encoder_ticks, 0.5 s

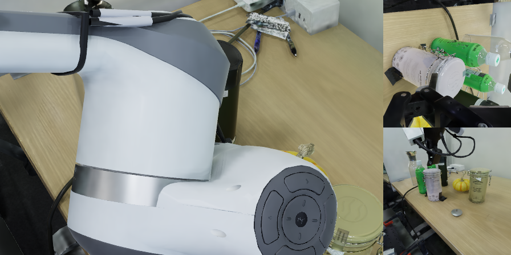R joints 8 -34 -39 -152 27 108 -28, 336 -23 246, 9 73 -68, 10 67 73, 88. Camera 121 -404 788, 40 56 -73, 82 -58 0
2133,1659,1610,323,2353,3280,1727,88

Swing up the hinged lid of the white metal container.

2154,1684,1583,331,2381,3272,1693,88
